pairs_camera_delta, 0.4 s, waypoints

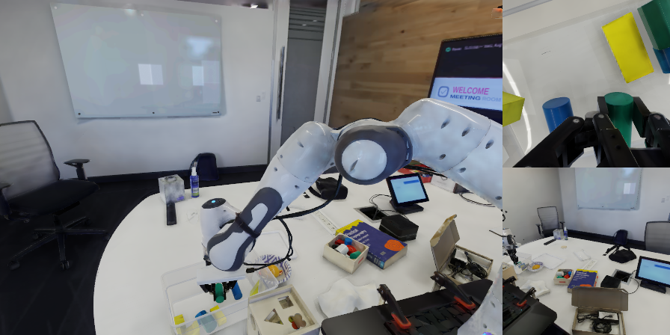R -104 424 809, 2 95 32, -99 7 -15, 29. Camera 720, 3 -93 -36

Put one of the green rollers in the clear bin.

position x=+2 y=-13 z=-5 rotation rx=-0.2 ry=-0.1 rz=+0.0 grip=+12
